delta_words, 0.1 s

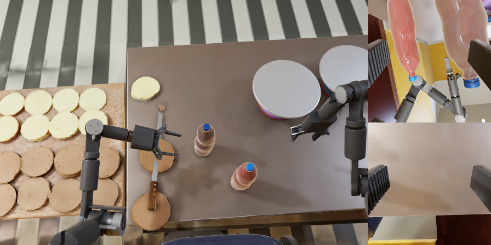R 456 1096 414, -1 100 -4, 100 1 2, 75. L -32 1116 395, 92 38 -6, 14 -19 97, 73. Camera 1326, -1 91 41, 100 1 0

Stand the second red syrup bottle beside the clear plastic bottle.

R right 0 tipaway 0 L right 36 up 29 away 37 tipnear 7 ccw 9 tipright 9 open 1
